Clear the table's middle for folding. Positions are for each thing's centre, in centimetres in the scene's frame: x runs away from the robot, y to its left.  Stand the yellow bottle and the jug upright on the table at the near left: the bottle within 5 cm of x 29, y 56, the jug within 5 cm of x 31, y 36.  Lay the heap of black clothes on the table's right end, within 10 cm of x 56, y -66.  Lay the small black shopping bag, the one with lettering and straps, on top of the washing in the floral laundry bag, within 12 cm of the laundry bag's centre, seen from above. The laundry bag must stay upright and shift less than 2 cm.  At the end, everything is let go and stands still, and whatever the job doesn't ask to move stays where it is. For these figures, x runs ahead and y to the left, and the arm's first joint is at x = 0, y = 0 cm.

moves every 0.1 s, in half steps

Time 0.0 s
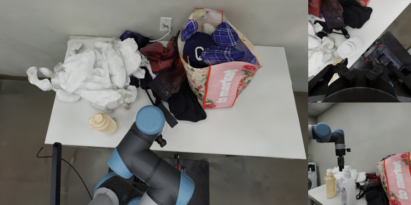C574 R502690270501600501562500422085

R492476503500504500500
R483454504500508500500
R440454514500514500500
R402474522498516501500
R367494531498518501500
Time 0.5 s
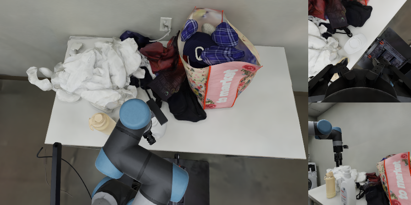C574 R490682273501600501555500417085

R361502533498518501500
R355508535498520501500
R355506535498520501500
R355514535498520501500
R355520535500518500500
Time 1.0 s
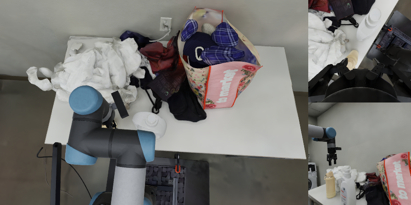C574 R457684281500600500542500409085

R370530532500516500500
R385532529500516500500
R417532520498512501500
R435526514498510501500
R468514507
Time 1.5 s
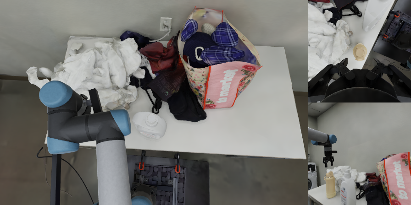C574 R436690287500600500533500405085

R485506503
hold
hold
R502522499500498500500
R506542498500496500500
R509568499500492500500
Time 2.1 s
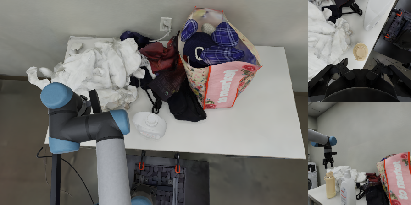C574 R436695287500600501534501406085

R511580498500492500500
R508582497
R506576498
R503558501
R502546499
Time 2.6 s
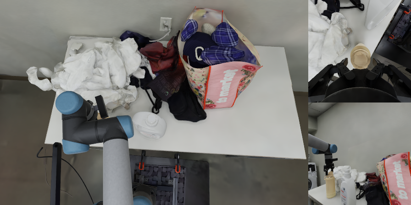C574 R437710287500600501536501407085

R502530499
R502524496
R503514498
R502508499
R502504499497500499460
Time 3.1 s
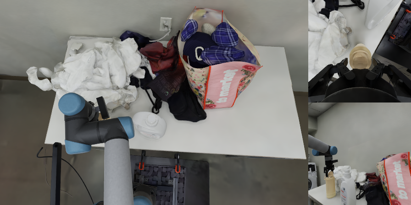C574 R437713287500600501536501407085

R502504499497500499460
R502502499500500500460
R502502499500500500460
R502502499500500500460
R502502499500500500460
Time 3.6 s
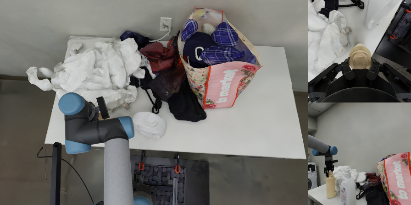C574 R437714287500600501537501407066

R502502499500500500460
hold
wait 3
R502482499
R502462499
R500452500
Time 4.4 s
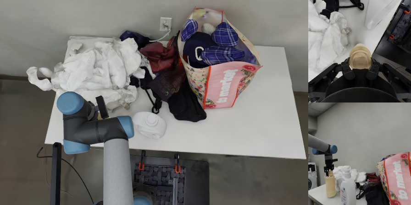C574 R437710287500600500537500407066

R500454500
R500472500
R500484500
R500496500
R500496500
R500496500
R500496500
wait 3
R477498501
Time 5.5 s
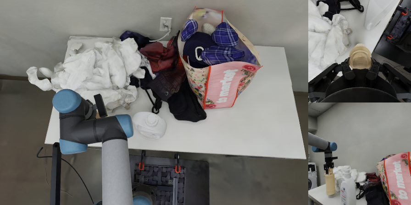C574 R436705287500600500536500407066

R454498499
R414500497
R394500496
R370502496
R364502497
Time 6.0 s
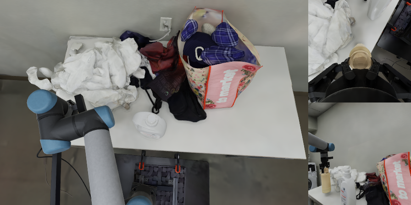C574 R415705286500600500536500407066

R358502496
R358502496
R357502495
R357504495
R362504496
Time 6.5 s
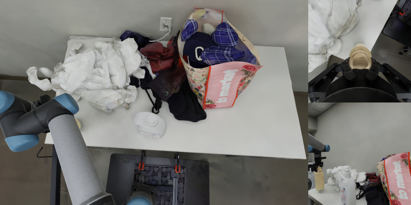C574 R382705285500600501536501407066

R367506495
R398522496
R426540497
R466548499
R481542501
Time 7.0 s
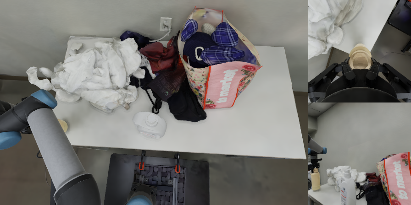C574 R364710284500600501536501407066

R497532499
R497526499
R499516498
R499512498
R501508497499500498519
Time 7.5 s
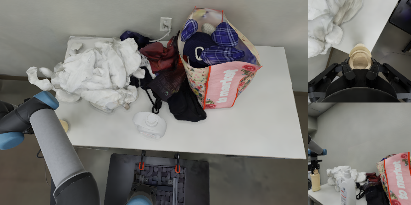C574 R364713284500600501536501407066

R501508497499500498519
R501506497499500498519
R500506500500500500513
R500506500
R500504500
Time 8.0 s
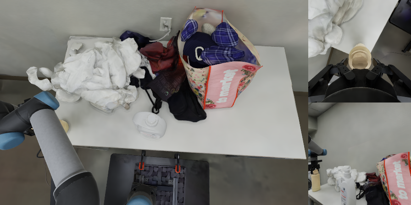C574 R364714284500600501536501407085

hold
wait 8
R500476500
R500450500
R512412499
R524390501
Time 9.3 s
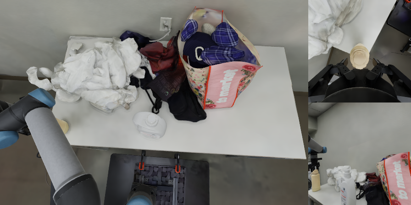C574 R365705284500600500536500407085

R573404502500504500500
R612432502500508500500
R643460501501510502500
R645468501501508502500
R647474500501508502500
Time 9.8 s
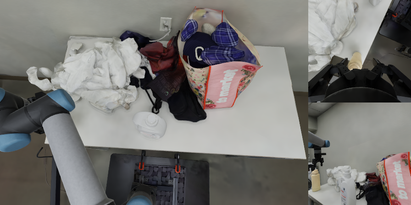C574 R391693284500600500531500405085

R647474500500508500500
R647476500500508500500
R647478500500508500500
R649478499500508500500
R648478498500508500500
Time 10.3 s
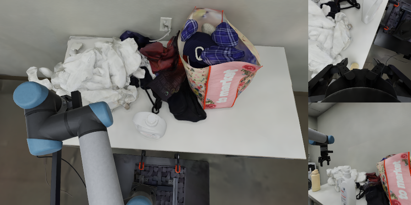C574 R425688285500600500525500403085

R648478498500508500500
R646478499500510500500
R649480499500510500500
R648482498500508500500
R648490498502508499500
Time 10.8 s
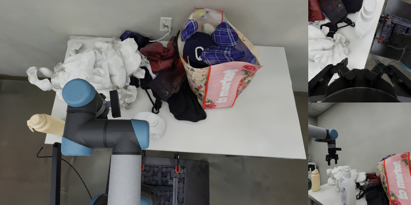C574 R455684285500600500519500402085

R646492499502508499500
R649498499500508500500
R648498498500508500500
R633502498500508500500
R619500498500508500500
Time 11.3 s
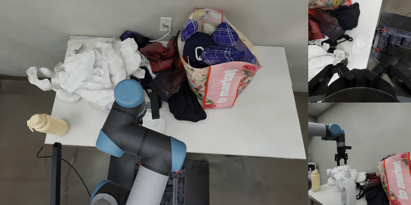C574 R490683285500600500512500401085

R591500499
R571500498
R535500498
R514498500
hold
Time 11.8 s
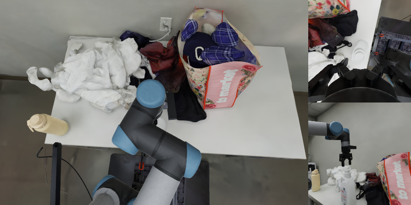C574 R502684285500600500510500401085

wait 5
R500522500
R499546503
R498574501
R498584501
R497574499
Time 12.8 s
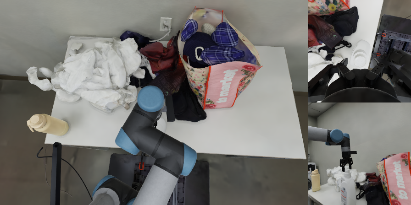C574 R502696285500600500510500401085

R497558499
R499536498
R499528498
R499516498
R499510498
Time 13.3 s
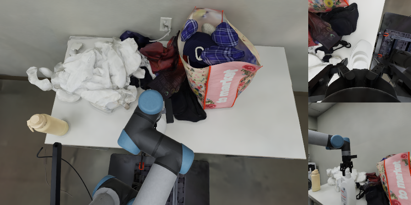C574 R502703286500600500510500401085

R499506498500502500460
R499504498500502500460
R499504498498502501460
R499502498498500501460
R499502498500500500460
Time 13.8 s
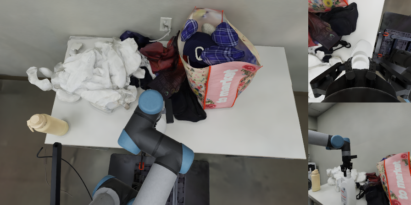C574 R502703286500600500510500400050

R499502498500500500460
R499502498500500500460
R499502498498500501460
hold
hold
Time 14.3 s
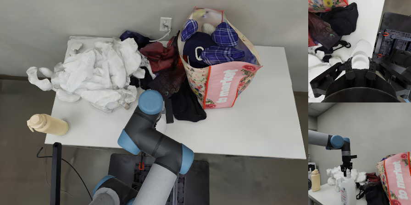C574 R502703286500600500510500400050

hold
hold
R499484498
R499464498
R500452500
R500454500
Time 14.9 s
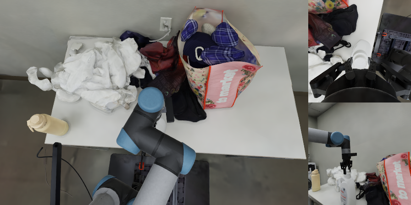C574 R501697285500600500510500400047

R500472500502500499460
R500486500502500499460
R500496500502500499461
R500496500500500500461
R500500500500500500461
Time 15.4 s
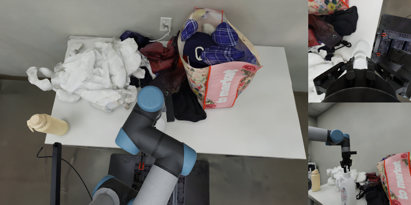C574 R501695285500600500510500400039

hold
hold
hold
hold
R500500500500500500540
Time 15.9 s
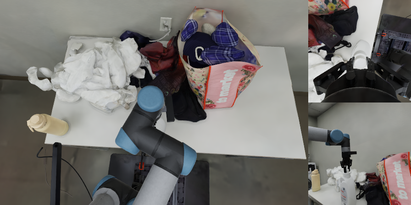C574 R501695285500600500510500400039

R500500500500500500540
R500500500500500500540
R500500500500500500537
R500500500500500500524
R500500500500500500512
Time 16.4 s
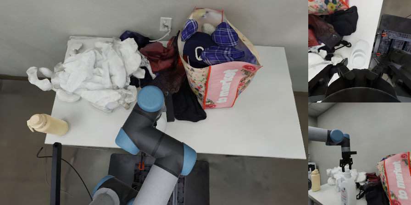C574 R501695285500600500510500400085

hold
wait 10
R499518503
R499536506
R499546506
R499540503
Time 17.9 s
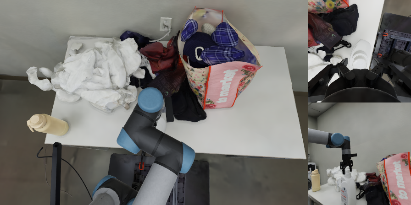C574 R501700286500600500510500400085

R498530501
R500522500
R500512500
R499508498
R499504498500500500460
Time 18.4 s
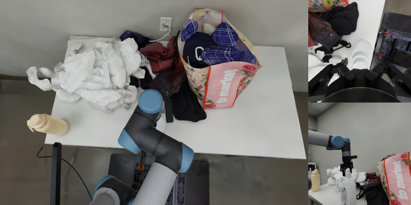C574 R501704286500600500510500400084

R499504498500500500460
R500502500500500500460
R500502500500500500460
R500502500500500500460
R499502498500500500460
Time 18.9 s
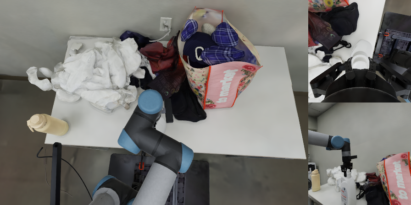C574 R501704286500600501510501400050

R499504498498500501460
R499504498498500501460
R500504500
hold
R499504498
R499504498
R499504498
R499504498
R499504498
R499504498
R499504498
R499504498
R499504498
R499504498
R499504498
R499504498
R499504498
R499504498
R499504498
R499484498
R499464498
R499452498
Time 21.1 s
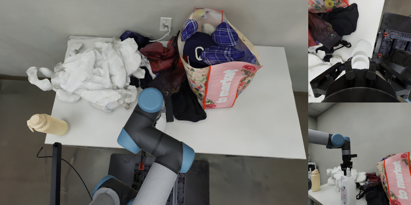C574 R501700286500600500510500400050

R500452500
R500468500
R501484502
hold
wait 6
R477498498
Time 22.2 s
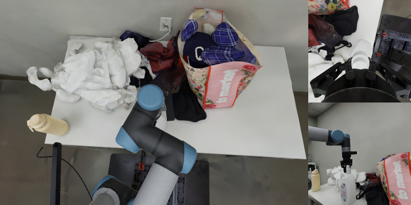C574 R501695286500600500510500400050

R453498498
R415500495
R393502492
R371504487
R364502487
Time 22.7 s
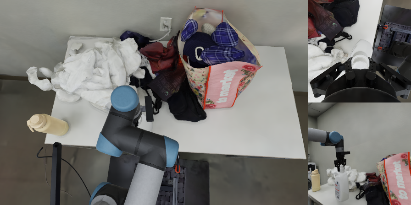C574 R480694285500600500510500400050

R359504486
R358504489
R358504489
R359502491
R359500491
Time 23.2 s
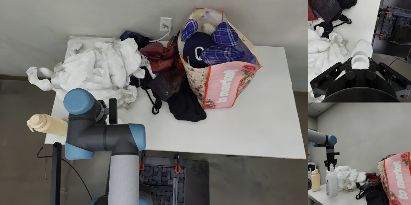C574 R448695283500600500510500400050

R359500491
R364502490
R369504491
R400522495
R427538496
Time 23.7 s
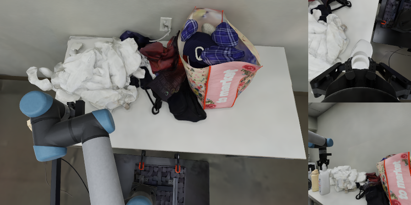C574 R420696281500600500510500400050

R464546497
R482542498
R496532498
R498526497
R499516498
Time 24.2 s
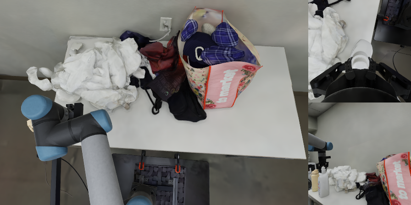C574 R417703281500600500510500400050

R499510498
R499506498500500500535
R501504497500500500535
R501504497500500500535
R501504497499500498527
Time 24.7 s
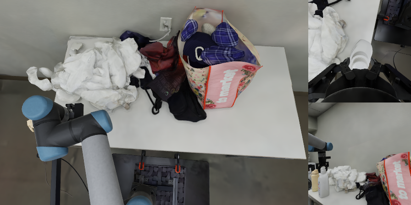C574 R417703281500600501510501400078

R499504498499500498513
hold
hold
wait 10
R500474500
R500450500
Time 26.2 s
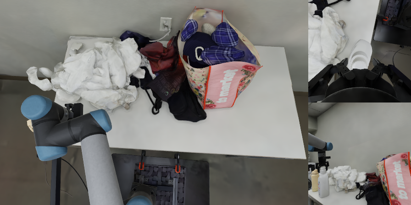C574 R416702280501600500510500400085

R515414504503500501479
R531398511504498499479
R579430524513488498481
R614476537518480495500
R641516545523476494500
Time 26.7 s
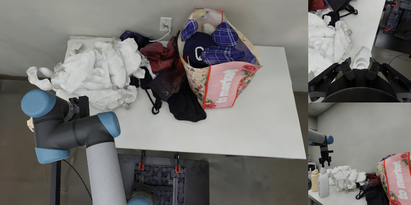C574 R431689285502600508518507402064

R639520546521478496500
R641526545521478496500
R641526545521478496500
R643526544523478494500
R640526544521478496500
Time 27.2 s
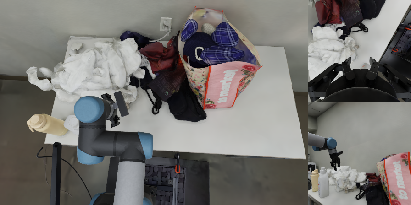C574 R463695296503597525536522409064

R639526542521478496500
R639528542521478496500
R639528542523478494500
R640528544523478494500
R640528544521476496500
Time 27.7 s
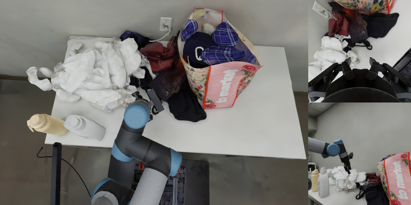C574 R495701306501591541552535422064

R640528544521476496500
R639528542520478494500
R637530543522478493500
R628544551523478494500
R618558561523476494500
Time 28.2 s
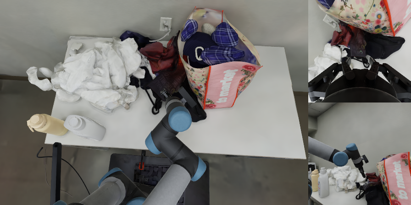C574 R526709317496583556566544440064

R581574566515486497500
R552580567506494498500
R519568554
R509552542
R502524521
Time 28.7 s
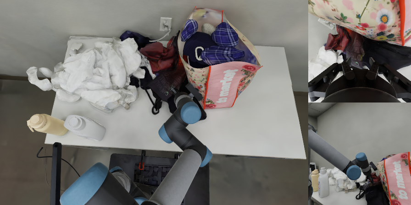C574 R534724329494581559569546444064

R501508509
R503496501
R501496502
R503496501
hold
R499516517500498500500
R497534531
R494554545500496500500
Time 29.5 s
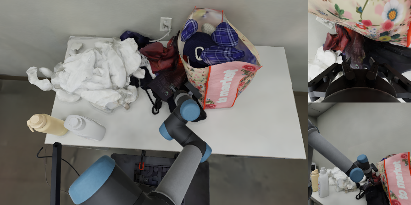C574 R534729333493581559570546445064

R494558545
R495554539
R495546532
R497530521
R497522517
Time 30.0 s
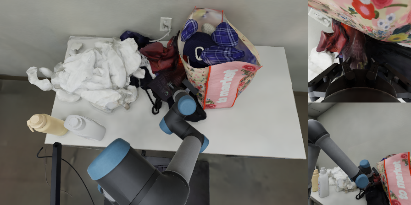C574 R533738341493580559571546446064

R498512508500500500460
R498508504500500500460
R500502500500500500460
R500502500498500501460
R499504498498500501466
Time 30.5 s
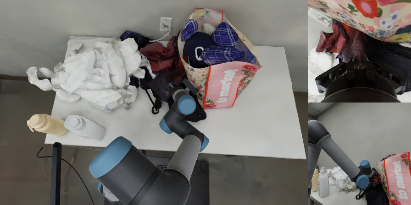C574 R533739341493580559571546446032

R499504498498500501467
R499504498500500500468
R499504498500500500468
R499504498
R499504498
